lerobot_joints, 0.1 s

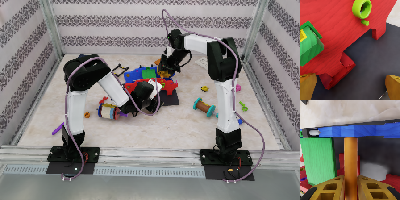R joints 25 114 95 -49 -24 27, 393 -50 118, 14 50 -85, 6 -86 -50, 13. L joints -56 106 39 35 -27 2, 308 -5 44, 81 -35 -48, -52 -81 -28, 80. Camera -534 -14 820, 73 2 -69, 2 -100 0
{"right_j1.pos": 24.7, "right_j2.pos": 114.4, "right_j3.pos": 95.4, "right_j4.pos": -49.4, "right_j5.pos": -24.0, "right_j6.pos": 27.4, "right_grip.pos": 14, "left_j1.pos": -55.9, "left_j2.pos": 106.2, "left_j3.pos": 38.8, "left_j4.pos": 34.7, "left_j5.pos": -27.5, "left_j6.pos": 2.0, "left_grip.pos": 86}

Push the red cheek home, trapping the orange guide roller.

{"right_j1.pos": 24.7, "right_j2.pos": 114.4, "right_j3.pos": 95.4, "right_j4.pos": -49.4, "right_j5.pos": -24.0, "right_j6.pos": 27.4, "right_grip.pos": 0, "left_j1.pos": -56.0, "left_j2.pos": 101.7, "left_j3.pos": 36.4, "left_j4.pos": 32.4, "left_j5.pos": -32.9, "left_j6.pos": 0.5, "left_grip.pos": 88}
